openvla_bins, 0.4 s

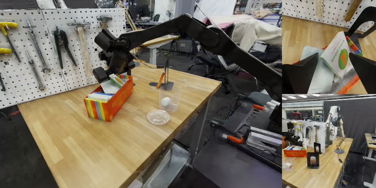R -137 -87 671, -35 32 88, 76 -45 47, 66. Camera 382, -4 -86 -50

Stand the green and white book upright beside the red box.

131 128 133 126 132 129 194
